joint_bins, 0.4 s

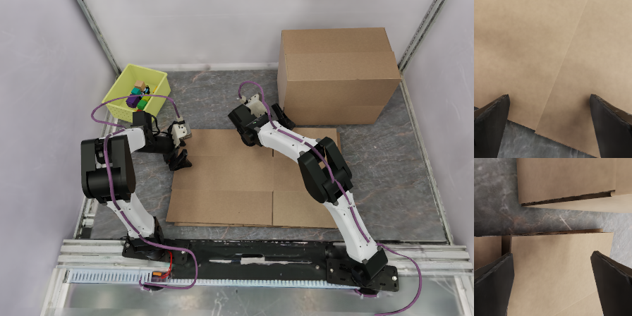R joints 45 138 110 -39 57 7, 445 -49 62, 74 -43 -51, 8 -70 71, 78. L joints 14 100 51 -27 50 71, 329 275 28, 34 -70 -63, -90 -44 1, 82. Camera -166 -6 977, 46 10 -88, 13 -99 -4

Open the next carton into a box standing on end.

140 140 175 58 138 166 233 128 128 130 125 127 129 248
